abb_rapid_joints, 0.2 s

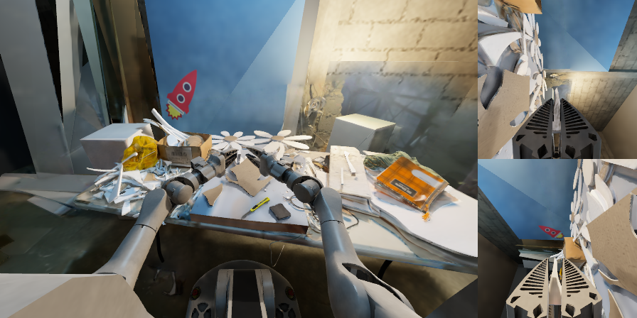R joints -70 8 13 -83 85 -47 -8, 479 -25 222, 82 58 0, 0 0 -100, 31. L joints 73 12 5 -87 -107 31 8, 465 39 224, 81 -58 0, 0 0 100, 17. Base. Camera -236 26 601, 86 0 -51, 0 -100 0
T_ROB_R: MoveAbsJ [-70.1,7.8,13.0,-83.1,85.3,-46.9,-7.9], vmax, fine, tool0;
T_ROB_R: g_MoveTo 31.4;
T_ROB_L: MoveAbsJ [73.4,12.4,5.3,-86.7,-107.0,31.1,7.6], vmax, fine, tool0;
T_ROB_L: g_MoveTo 17.0;
Set_base [0.0,0.0,0.0];

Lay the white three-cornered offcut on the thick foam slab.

T_ROB_R: MoveAbsJ [-70.1,7.9,12.9,-83.1,85.3,-46.9,-7.9], vmax, fine, tool0;
T_ROB_R: g_MoveTo 30.8;
T_ROB_L: g_MoveTo 13.7;
Set_base [-0.1,0.1,0.0];
